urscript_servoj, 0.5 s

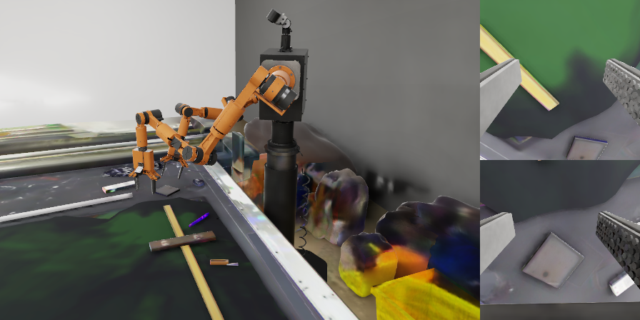R joints 152 -105 -134 -48 32 84 -66, 522 64 124, 24 21 -95, 91 30 30, 71. L joints -126 -86 127 -79 -24 105 -118, 552 288 143, 1 0 -100, 99 -15 1, 72. Torso joints 60. Base. Camera -179 1851 899, 18 -92 -34, -98 -20 0
servoj([2.6477, -1.8316, -2.3362, -0.8367, 0.5543, 1.4736, -1.1489]) # right
rq_move(5) # right
servoj([-2.1999, -1.5078, 2.2205, -1.3739, -0.4224, 1.8396, -2.0670]) # left
rq_move(2) # left
set_torso([0.060])
set_base([0.000, 0.000, 0.0000])

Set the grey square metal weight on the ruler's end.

servoj([2.6254, -1.8337, -2.2737, -0.8218, 0.4780, 1.4618, -0.7814]) # right
rq_move(0) # right
rq_move(0) # left
set_base([0.000, 0.000, 0.0004])
